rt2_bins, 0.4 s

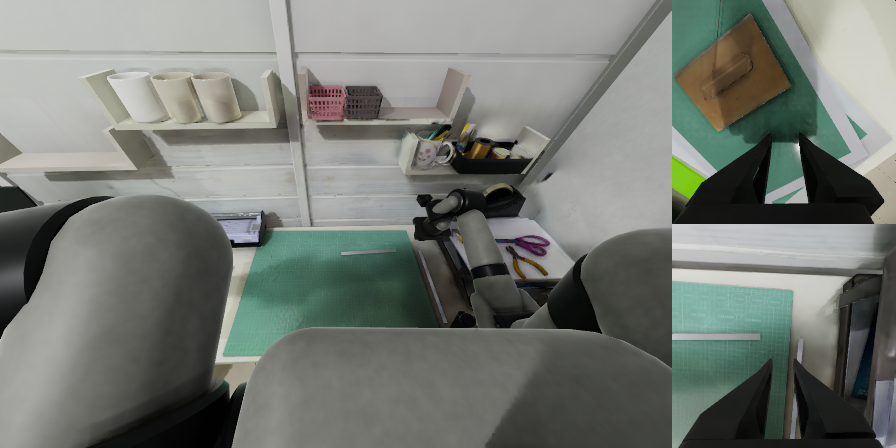R 531 -229 113, 37 3 -93, 9 -100 0, 25. L 302 524 17, 18 -14 -97, -69 -72 -2, 34. Base. Camera 64 59 646, 70 -1 -72, 0 -100 1

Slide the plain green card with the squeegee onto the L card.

0 128 128 128 128 128 128 184 133 112 128 128 128 149 159 128 128 128
